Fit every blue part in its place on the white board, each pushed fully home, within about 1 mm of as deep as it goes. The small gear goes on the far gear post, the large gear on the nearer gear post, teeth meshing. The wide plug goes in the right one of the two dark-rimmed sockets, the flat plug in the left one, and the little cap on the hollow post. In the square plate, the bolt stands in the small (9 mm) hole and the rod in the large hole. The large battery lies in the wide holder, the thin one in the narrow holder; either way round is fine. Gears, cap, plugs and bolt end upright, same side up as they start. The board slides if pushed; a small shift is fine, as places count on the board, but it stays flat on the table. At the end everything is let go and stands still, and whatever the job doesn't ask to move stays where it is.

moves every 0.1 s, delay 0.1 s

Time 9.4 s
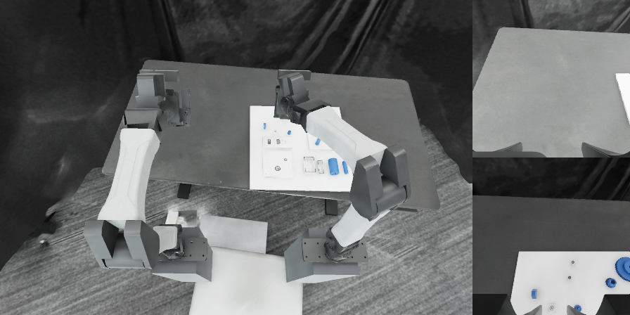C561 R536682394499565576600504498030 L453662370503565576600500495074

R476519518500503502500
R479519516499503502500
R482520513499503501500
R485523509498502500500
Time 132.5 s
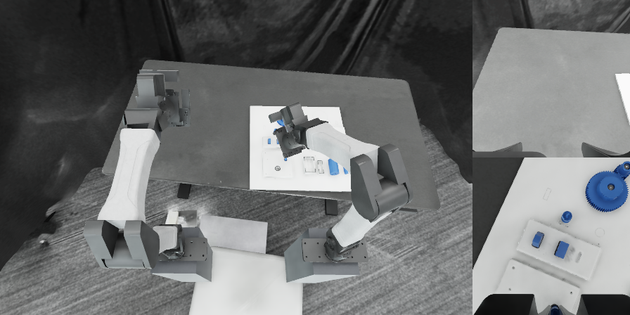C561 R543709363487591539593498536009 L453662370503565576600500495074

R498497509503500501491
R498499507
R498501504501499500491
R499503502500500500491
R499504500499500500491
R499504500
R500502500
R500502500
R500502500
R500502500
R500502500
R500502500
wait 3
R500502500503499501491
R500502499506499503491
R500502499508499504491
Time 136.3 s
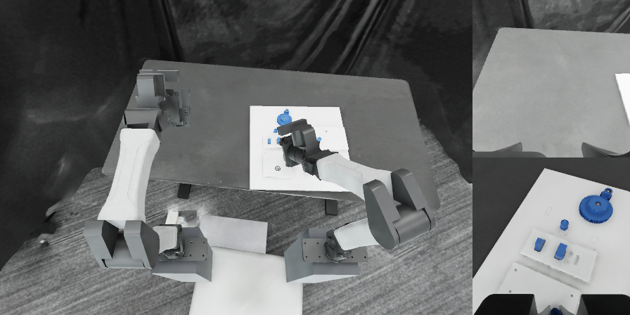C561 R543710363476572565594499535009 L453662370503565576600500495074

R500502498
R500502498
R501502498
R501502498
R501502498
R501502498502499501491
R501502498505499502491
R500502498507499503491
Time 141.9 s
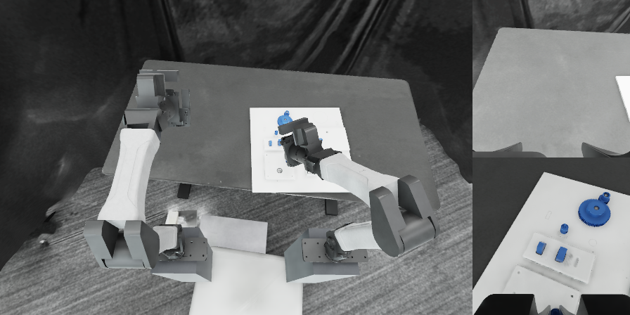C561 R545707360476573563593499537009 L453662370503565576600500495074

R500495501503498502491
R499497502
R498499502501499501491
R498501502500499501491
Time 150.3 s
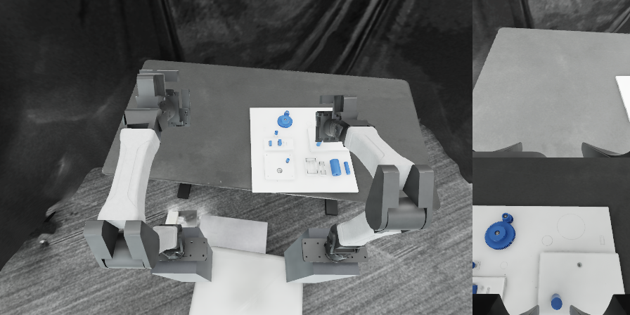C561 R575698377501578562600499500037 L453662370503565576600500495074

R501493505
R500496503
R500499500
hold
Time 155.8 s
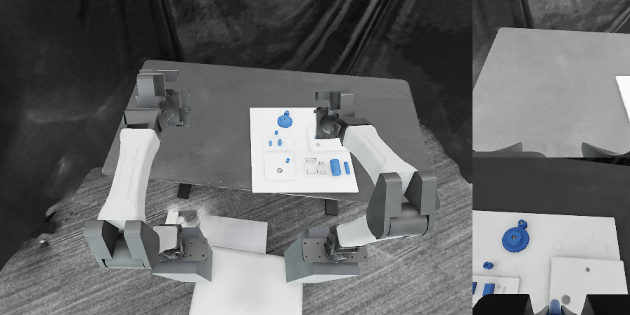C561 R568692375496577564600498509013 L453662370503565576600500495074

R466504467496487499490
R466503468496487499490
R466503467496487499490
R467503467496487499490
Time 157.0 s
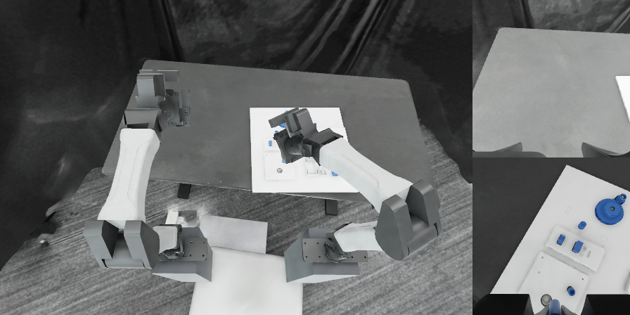C561 R539694354477584548589498546013 L453662370503565576600500495074

R494511492496499499490
R495516494495500498490
R498513496496501498490
R499512496496501499490
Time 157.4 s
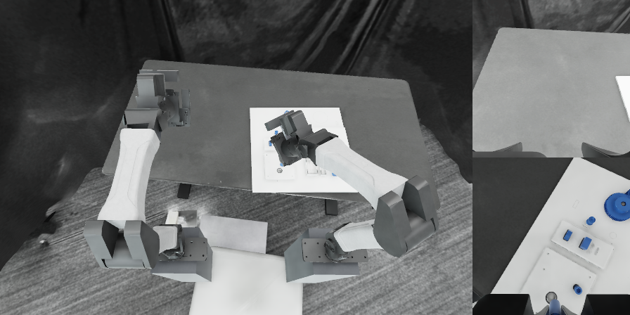C561 R538698352478587544588498548013 L453662370503565576600500495074

R498510497497501499490
R498510497497501499490
R498509497497501499490
R498508498
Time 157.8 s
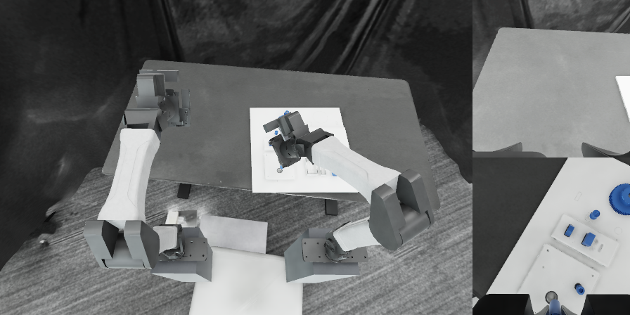C561 R538700352479589541588498548013 L453662370503565576600500495074

R498508498498501499490
R497507498
R497507499
R497504499499501500490
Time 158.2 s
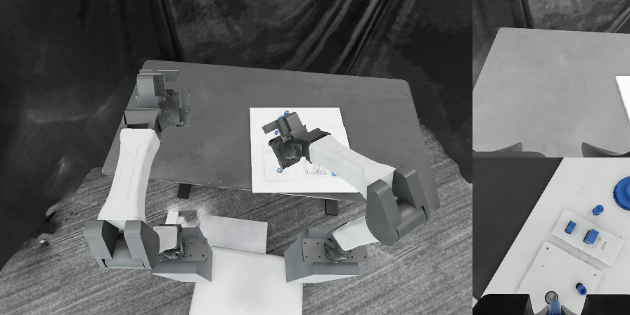C561 R538703352481590539587498548013 L453662370503565576600500495074

R497502500
R497501500
R497500500
R497499500
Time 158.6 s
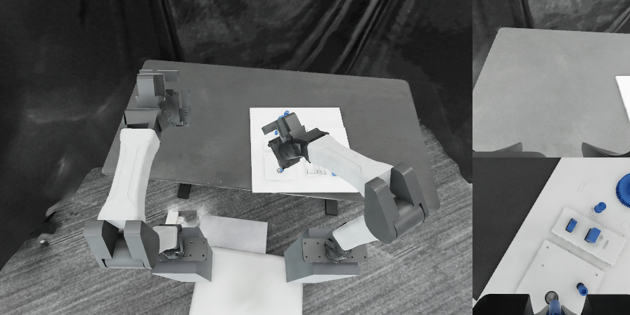C561 R538704351481591538587498548013 L453662370503565576600500495074

R497499500
R497499500
R497499501
R498499501
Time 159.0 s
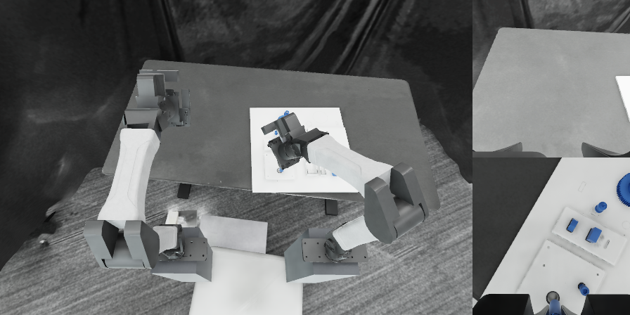C561 R538704351481591538588499548013 L453662370503565576600500495074

R499499501
R499499502
R500499502
hold
hold
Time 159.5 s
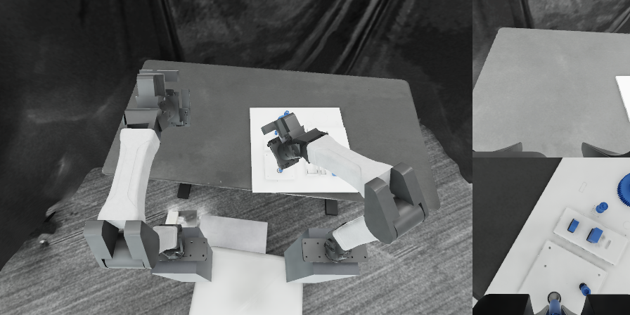C561 R537704351481590538588499548013 L453662370503565576600500495074

hold
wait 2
R500502500
R499505500499500499490
R500507499498500499490
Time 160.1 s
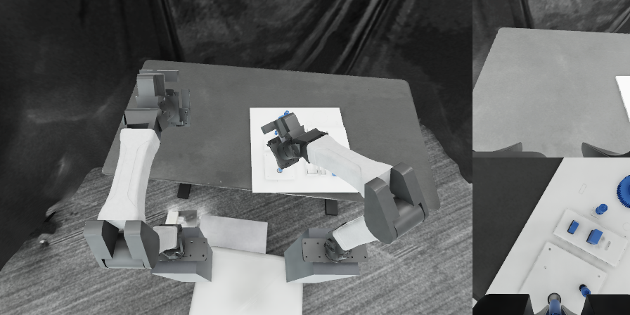C561 R537703352480590538588499548013 L453662370503565576600500495074

R500509498497500499490
R500510498496500498490
R500511498496500498490
R500510499497500498490
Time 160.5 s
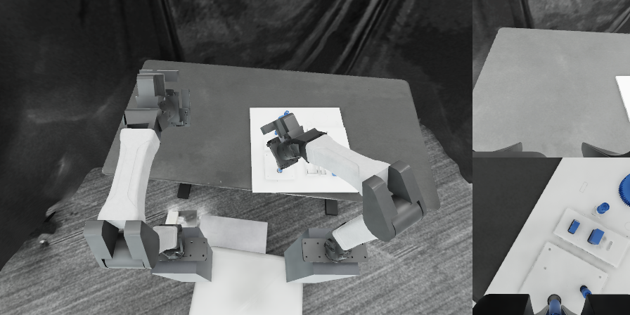C561 R537705351481591537588499548013 L453662370503565576600500495074

R500508499
R500505500
R500505499
R500505498
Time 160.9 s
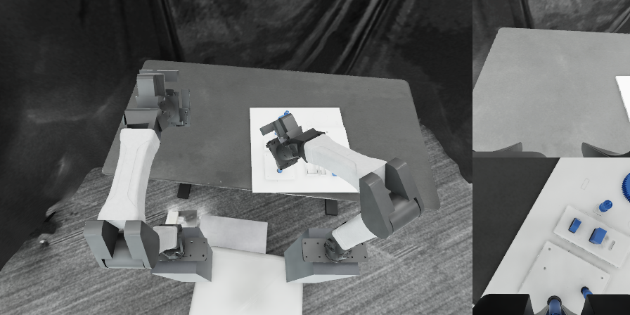C561 R537706352482591536588499548013 L453662370503565576600500495074

R500505498
R500505498
R500505498
R500504498
R501503498
R501502497
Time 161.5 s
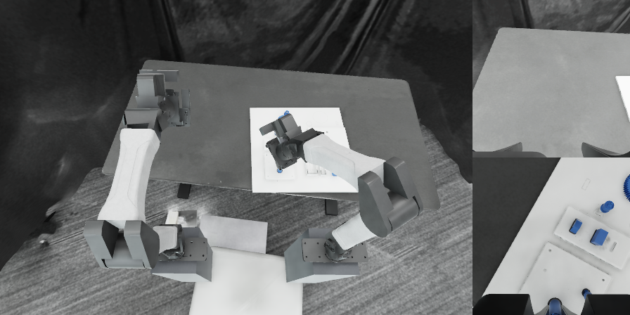C561 R537707352482591536588499548013 L453662370503565576600500495074

R501501497
R501501497
R501501497
R501501497
R501501498
R501501498
R502501498
R502501498
R502501498
R502501498
R502501498
R502501498
R502501498
R502501498
R501501498
R502501498
R501502498501500501490
R501502498504500502490
R501503498506500504490
R501502498508500505490
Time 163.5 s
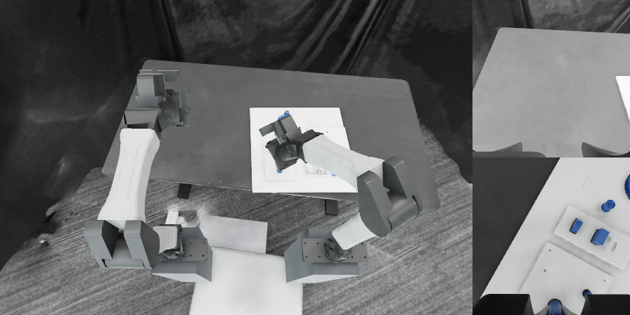C561 R537708352481591538588499548013 L453662370503565576600500495074

R501501498509500505490
R501501499509500505490
R501501499507500504490
R500501500504500502490
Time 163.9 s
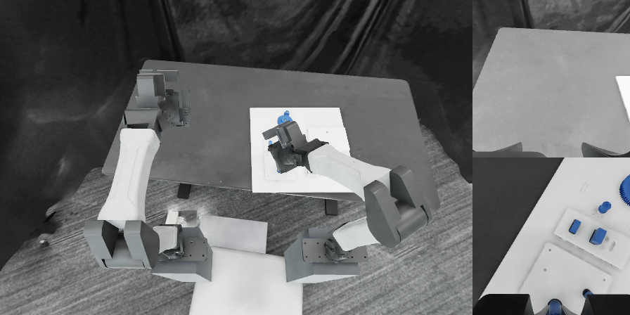C561 R537708351477586545588499547013 L453662370503565576600500495074

hold
hold
hold
R498499502
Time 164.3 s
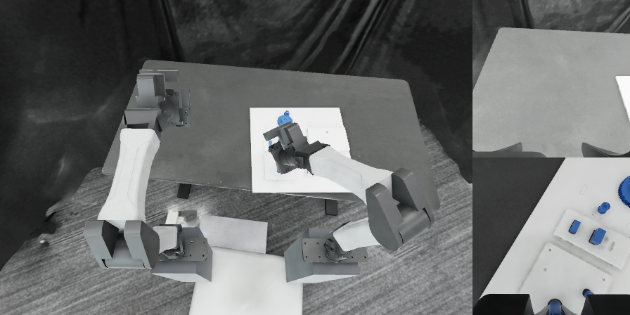C561 R537708351476586546588499547013 L453662370503565576600500495074

R497496505
R496496505502500501523
R496495505502500501523
R496492505503500502521
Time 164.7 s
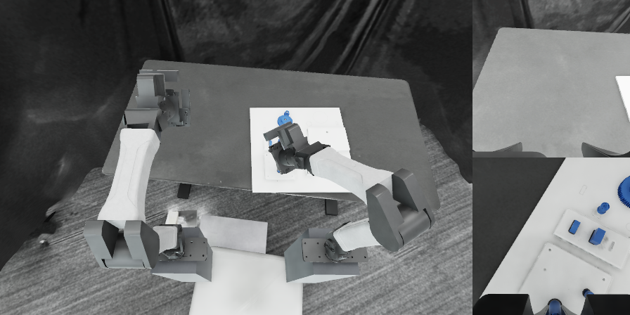C561 R537708351477586546588499547034 L453662370503565576600500495074

R496489506504500503500
R495479508507500505500
R495469508511500506500
R496458510514500508500
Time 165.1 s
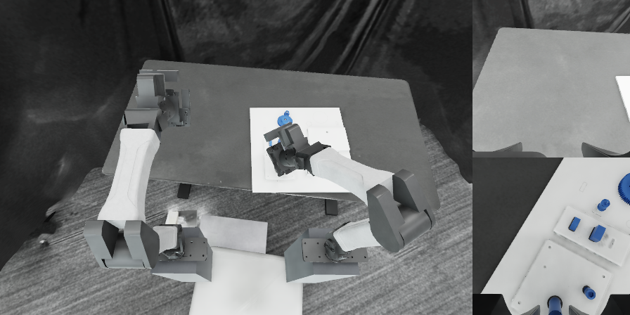C561 R538707350476586546588499547035 L453662370503565576600500495074

R498454510515501508500
R508461510513503507495
R518470508510505504495
R531481508506507502500
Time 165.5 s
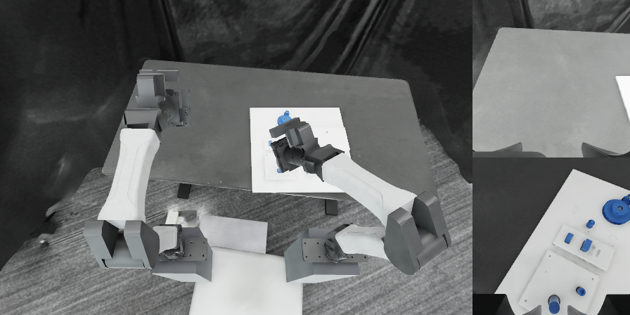C561 R539696352472577557589499545028 L453662370503565576600500495074

R539488506503508500500
R532491505502505499500
R532492504502505498500
R533491505503504498500
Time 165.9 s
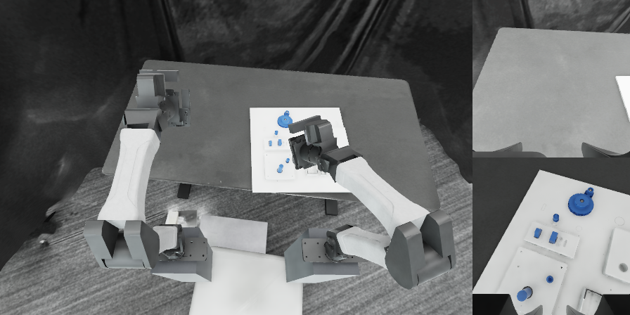C561 R551695352480578560594498534029 L453662370503565576600500495074

R538491505503506498500
R528491505503504499500
R527491506503503498500
R530491506502503498500
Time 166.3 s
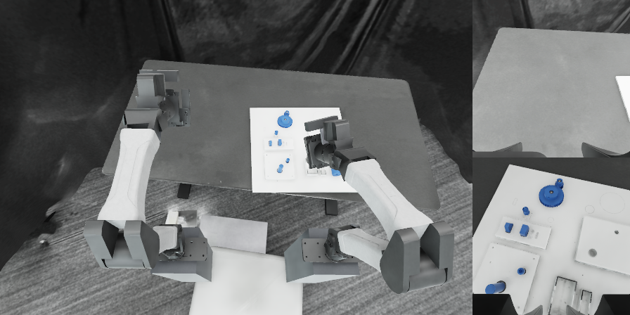C561 R564695352488579560597496524029 L453662370503565576600500495074

R538490507502505498500
R530489507503503498500
R528487509503502497500
R531486511504503497500
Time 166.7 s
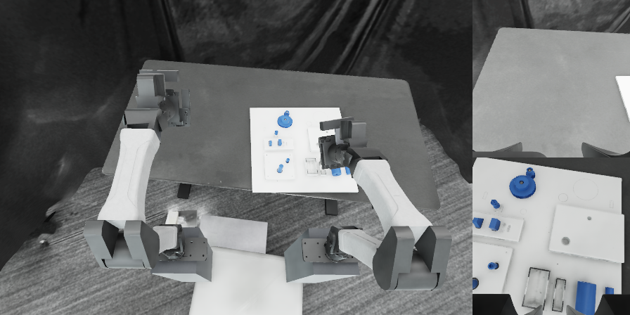C561 R575696351495582557599495516029 L453662370503565576600500495074

R539485513503505497500
R531484515504504497500
R530484516504502497500
R533484516504503496500
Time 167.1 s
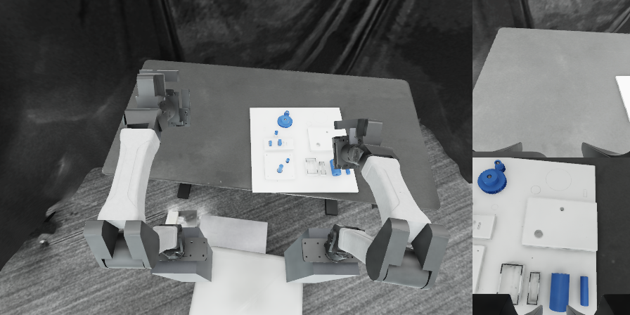C561 R586696350501583555600494507029 L453662370503565576600500495074

R531484516504503497500
R531486516503503496500
R528488515503502497500
R522492515502501498500
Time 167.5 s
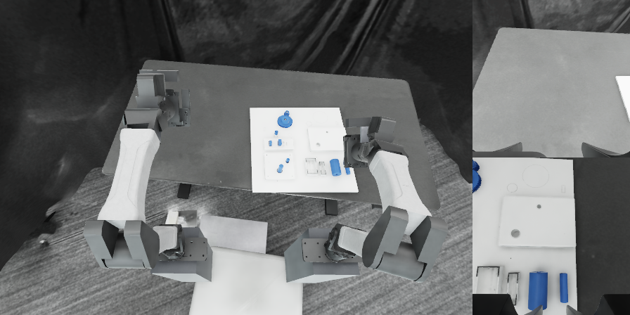C561 R594697350506585553600493501029 L453662370503565576600500495074

R517496514501500498500
R509500515500498499500
R506502515500497500500
R505498516502497499500
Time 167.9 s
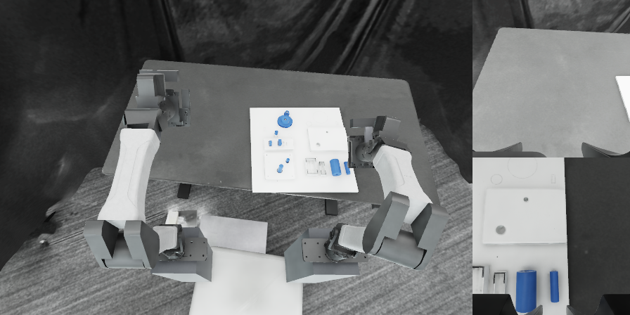C561 R598701349506589546600494498029 L453662370503565576600500495074

R505496517502497499500
R505495518503498499500
R506496518503498499500
R506494517504498499500
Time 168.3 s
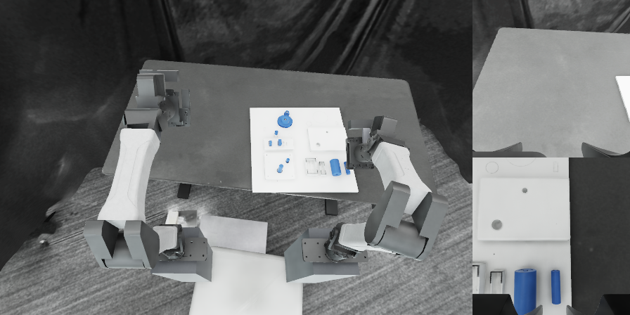C561 R598704349505591542600495499029 L453662370503565576600500495074

R506493518504498499500
R505494518504498499500
R505494518504498499500
R505493518505498498500
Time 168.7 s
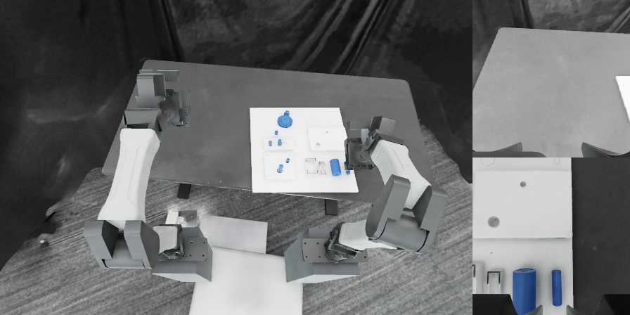C561 R598706349504592539600496499029 L453662370503565576600500495074

R506491518506498498500
R506490519506498498500
R506490519506498498500
R506490519506498498500
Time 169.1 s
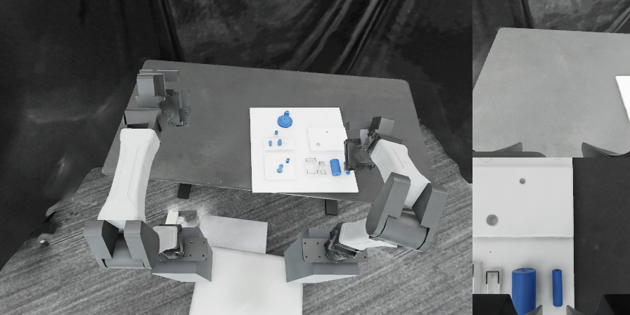C561 R598707349503592538600497499029 L453662370503565576600500495074

R506488519507498498500
R507488519507498498500
R505489518507498498500
R504493513505499498500
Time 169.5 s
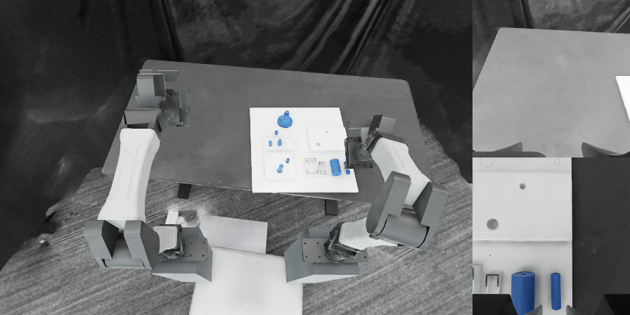C561 R599705352504591541600496500029 L453662370503565576600500495074

R501497507
R501500502
hold
hold
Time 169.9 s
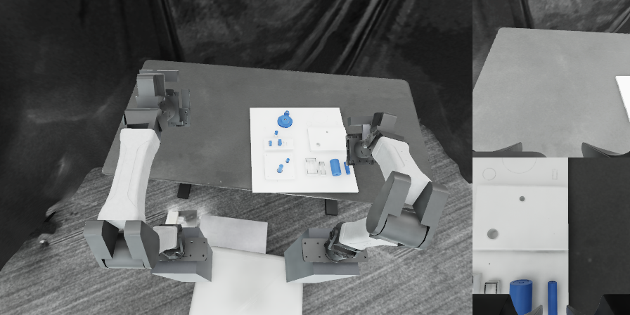C561 R600705353505590543600495501029 L453662370503565576600500495074

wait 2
R500503499499500501500
R500506499498500501500
R499511499496500502500
R499513500495499502500
R499510500496499501500
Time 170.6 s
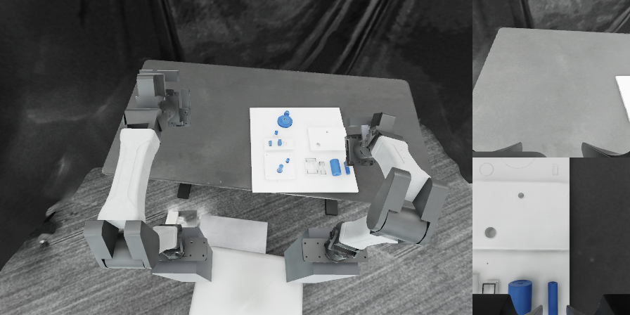C561 R599707353504591540600496501029 L453662370503565576600500495074

R499508501497499501500
R499506501498500501500
R500507501
R500507500498500501500
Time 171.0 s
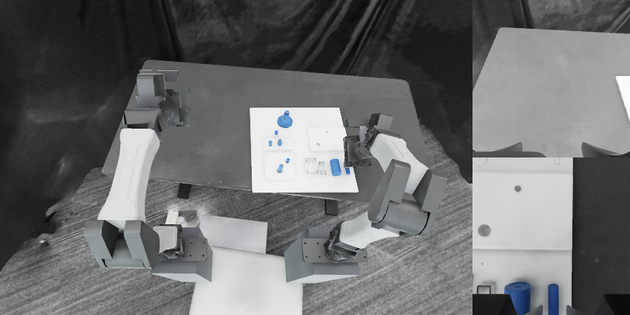C561 R599710353502593537600497501029 L453662370503565576600500495074

R500508499497500501500
R499507499497500501500
R499506499
R499502500
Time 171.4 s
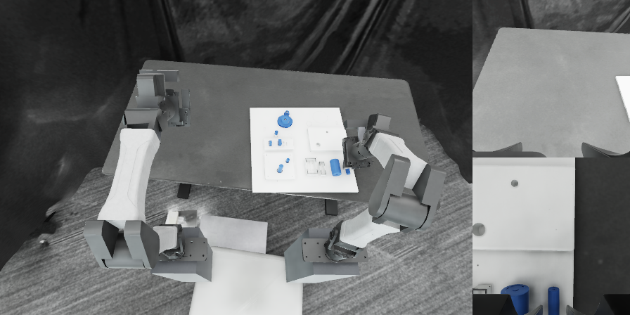C561 R599713353501594534600498501029 L453662370503565576600500495074

hold
hold
hold
R500501500499500501471
R500501500499500501471
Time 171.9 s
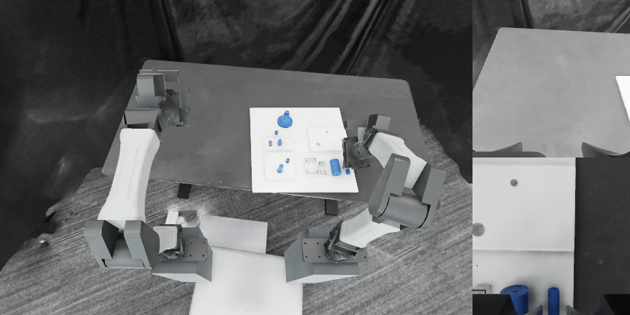C561 R599713353501594534600498501017 L453662370503565576600500495074

R500500499499500501484
R499500498500500500489
R499500498500500500489
R499500498500500500489
R499500498
R499500498
R499500498
R499500498
R499500498
R499500498
R500500498
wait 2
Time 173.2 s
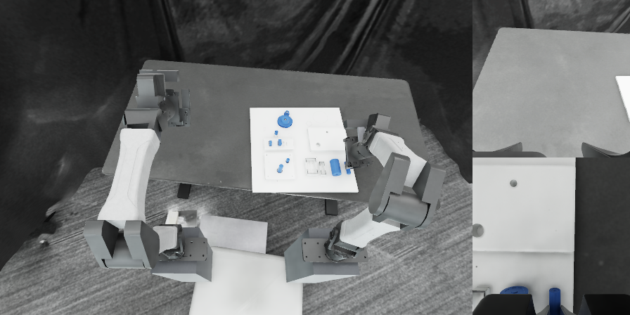C561 R599713353501594534600498501011 L453662370503565576600500495074

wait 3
R500497500
R500494500502500500490
R500484500505500499490
R500476500508500498490
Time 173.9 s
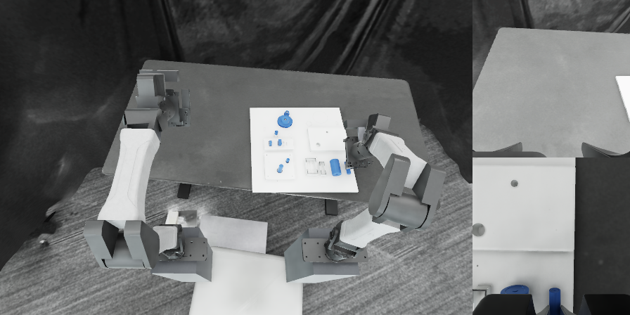C561 R599711353502593536600498501011 L453662370503565576600500495074

R498468501511500497490
R496466500511500497490
R487473499508500498490
R480480497504501500490
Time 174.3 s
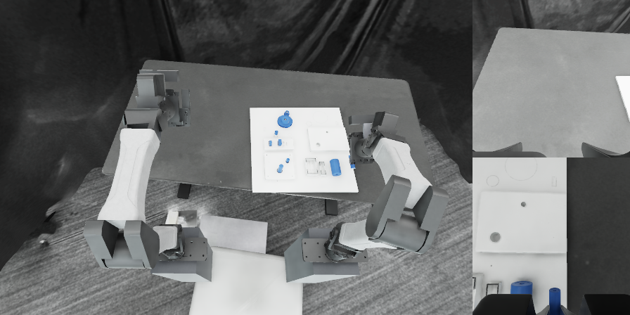C561 R599699354506587549600492501011 L453662370503565576600500495074

R467492495498501503490
R460500492494503504490
R471503492493504503490
R472503492493505503490
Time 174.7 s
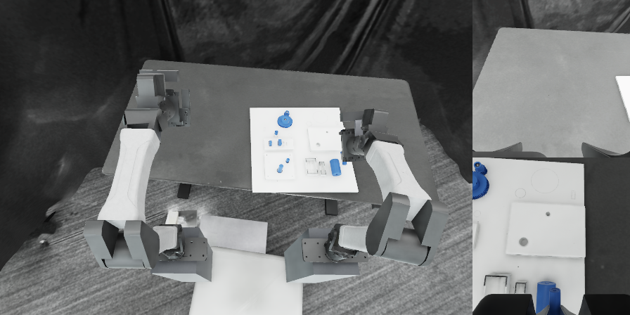C561 R589697355502587550600495505011 L453662370503565576600500495074

R473502494493506502490
R480501496494506501490
R481503498493505501490
R486504501493506501490
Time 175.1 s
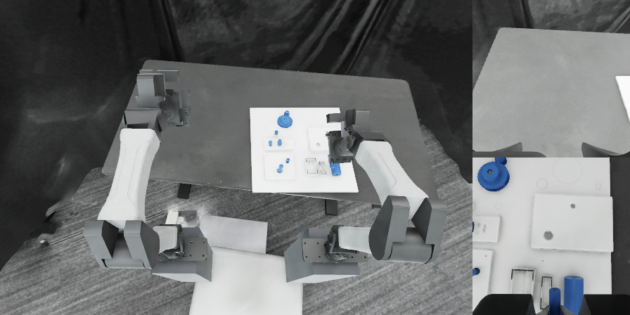C561 R578698352499590544600499504011 L453662370503565576600500495074

R492509502492505500490
R495512503492504499490
R499513503492503499490
R500511504494503499490
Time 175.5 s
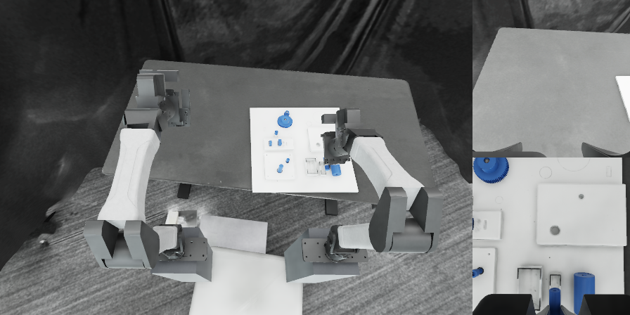C561 R576702351500593537600499501011 L453662370503565576600500495074

R500508505495502499490
R501505506497502499490
R501505506497501499490
R501506507497501499490
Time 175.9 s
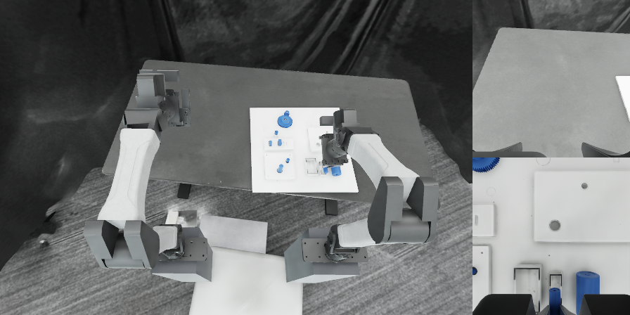C561 R576705351500594533600500500011 L453662370503565576600500495074

R501505507497501499490
R501504508497501499490
R501502508
R501501508
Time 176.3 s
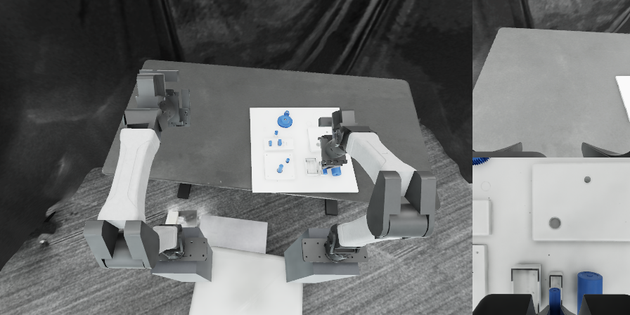C561 R576707351500596530600500500011 L453662370503565576600500495074

R501500507
R501500507
R501500507
R501500507
R501499505
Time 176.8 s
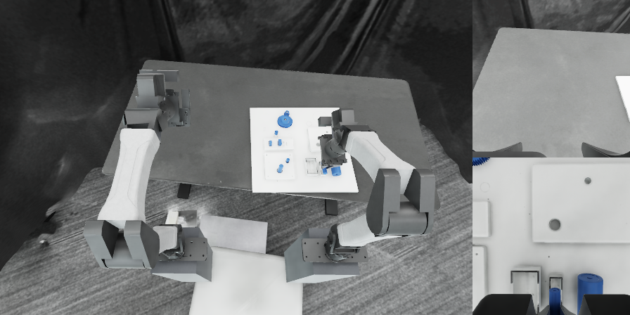C561 R576707351500596529600500500011 L453662370503565576600500495074

R501499503
hold
hold
hold
